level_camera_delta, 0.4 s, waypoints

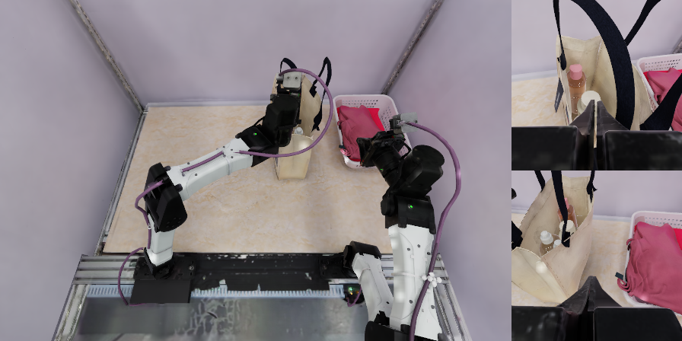R 276 529 401, -21 10 97, 98 10 20, 0. L 90 520 541, 24 9 97, 97 -8 -23, 0. Camera 854, -3 86 50, 100 3 0

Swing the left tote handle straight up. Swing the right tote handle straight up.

R500500500 L474501479500498499500
